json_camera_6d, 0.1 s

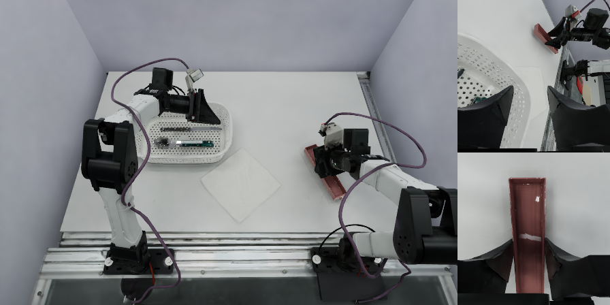R 325 48 919, -20 -8 98, 93 -31 17, 46. L -47 -107 866, 95 7 32, 31 9 -95, 56. Camera 856, 0 -50 -87
{"right": {"position": [0.325, 0.048, 0.919], "rotation": [-0.292, -0.946, -0.142, 0.934, -0.314, 0.169], "gripper": 0.046}, "left": {"position": [-0.047, -0.107, 0.866], "rotation": [0.090, -0.994, -0.060, 0.311, 0.085, -0.946], "gripper": 0.056}}

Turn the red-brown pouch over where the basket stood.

{"right": {"position": [0.315, 0.020, 0.886], "rotation": [-0.202, -0.969, -0.142, 0.942, -0.232, 0.241], "gripper": 0.001}, "left": {"position": [-0.023, -0.127, 0.832], "rotation": [-0.054, -0.997, -0.052, 0.219, 0.039, -0.975], "gripper": 0.057}}
